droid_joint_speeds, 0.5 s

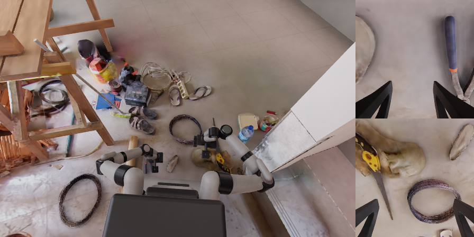R joints -35 67 -31 -125 -21 -51 -90, 360 -178 338, 1 1 -100, 4 100 1, 89. L joints -37 45 -73 -92 -68 -29 -43, 342 124 71, 4 -9 -99, -6 99 -10, 49. Camera -107 -7 1415, 52 0 -85, 4 -100 3

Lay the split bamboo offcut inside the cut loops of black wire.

[0.00, 0.00, 0.00, 0.00, 0.00, 0.00, 0.00, 0.01, 0.06, -0.43, -0.02, 0.08, -0.66, -0.41, 0.01, 0.44]
